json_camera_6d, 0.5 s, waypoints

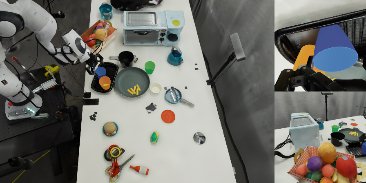R -254 -143 1339, 45 58 68, 44 -80 40, 88. Camera 1207, 1 -46 -89
{"arm": {"position": [-0.254, -0.143, 1.339], "rotation": [-0.776, -0.123, 0.618, 0.443, -0.805, 0.396], "gripper": 0.088}}

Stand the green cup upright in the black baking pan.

{"arm": {"position": [-0.224, -0.173, 1.283], "rotation": [-0.831, -0.026, 0.556, 0.322, -0.837, 0.442], "gripper": 0.088}}
